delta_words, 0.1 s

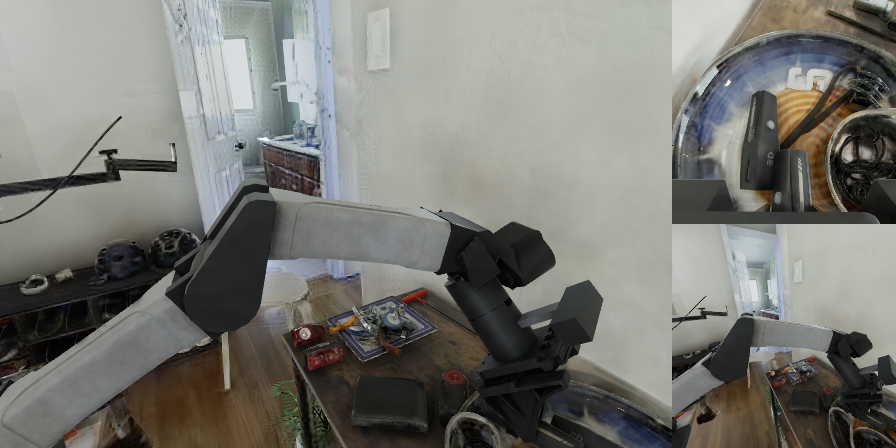R 212 387 333, 48 77 -42, -64 -1 -76, 33. Camera 438, -2 33 94, 100 6 0

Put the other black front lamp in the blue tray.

R right 12 down 6 near 2 tipaway 1 cw 1 tipright 2 close 33
